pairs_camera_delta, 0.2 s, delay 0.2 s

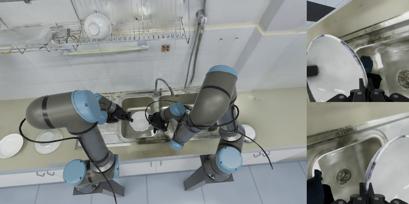R -19 147 1191, -54 36 76, -83 -41 -38, 5. L -158 130 1206, 60 51 62, -78 20 59, 6. Camera 1266, -1 -53 -85

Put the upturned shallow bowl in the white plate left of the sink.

R: position x=+3 y=+0 z=-1 rotation rx=+0.1 ry=+0.4 rz=-0.3 grip=+25 | L: position x=-1 y=+0 z=+0 grip=-5
